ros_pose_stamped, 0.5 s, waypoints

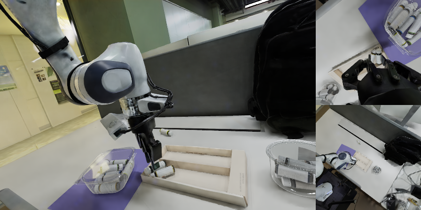R 475 -62 64, 0 1 -100, 53 85 1, 36. Camera 154 -334 341, 82 52 -24, 48 -85 -22
pose: {position: {x: 0.4749, y: -0.0619, z: 0.0638}, orientation: {x: -0.275, y: -0.961, z: -0.007, w: 0.001}}
gripper: {position: 0.0363}

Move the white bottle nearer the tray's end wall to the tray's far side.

pose: {position: {x: 0.4776, y: -0.0404, z: 0.0693}, orientation: {x: -0.181, y: -0.983, z: 0.001, w: 0.000}}
gripper: {position: 0.0365}
